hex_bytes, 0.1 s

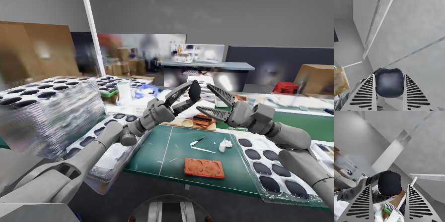R 146 209 470, -88 -34 32, 47 -59 66, 91. L 101 194 489, 81 -58 6, -54 -78 -30, 74. Base. Camera 613, 0 50 87, 100 0 0

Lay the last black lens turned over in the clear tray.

81482680D7E48097FB3B68008008008008008007A8800800800
